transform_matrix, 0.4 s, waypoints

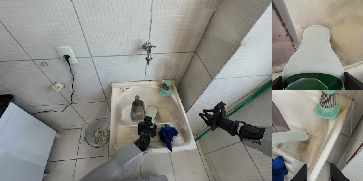R 429 -339 173, 77 39 -51, 46 -89 0, 28. L 467 -60 -17, 78 -29 -56, -29 -95 9, 71. Base. Head -5 55. Camera 166 55 784, 59 -6 -81, -9 -100 1
right matrix: 0.451 0.460 0.765 0.429 0.236 -0.888 0.395 -0.339 0.861 0.003 -0.509 0.173; gripper: 0.028
left matrix: 0.558 -0.293 0.776 0.467 -0.098 -0.952 -0.290 -0.060 0.824 0.086 -0.560 -0.017; gripper: 0.071
base: 0.000 0.000 0.000
head: -0.085 0.953

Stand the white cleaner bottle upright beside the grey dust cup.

right matrix: 0.450 0.460 0.766 0.430 0.236 -0.888 0.394 -0.339 0.861 0.004 -0.508 0.173; gripper: 0.030
left matrix: 0.752 -0.384 0.536 0.528 -0.387 -0.915 -0.112 -0.111 0.534 -0.123 -0.837 0.042; gripper: 0.030
